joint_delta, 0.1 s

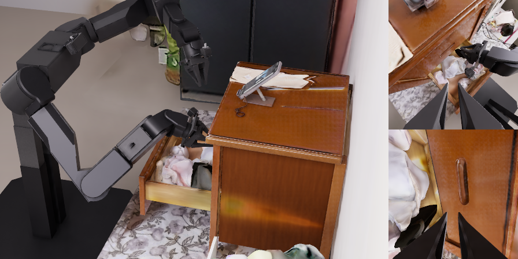R joints -43 13 34 -96 16 43 57, 687 -54 345, 88 17 -44, 47 -15 87, 20. L joints 109 -37 -100 100 106 16 -54, 619 82 489, 41 -41 -82, -70 -71 0, 19. Torso joints 169. Base. Camera 1041 -1727 1509, -20 81 -55, 97 24 0

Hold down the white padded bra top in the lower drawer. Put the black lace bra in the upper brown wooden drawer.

R507489451497408528576502 L500500500500500500500499 B500500500
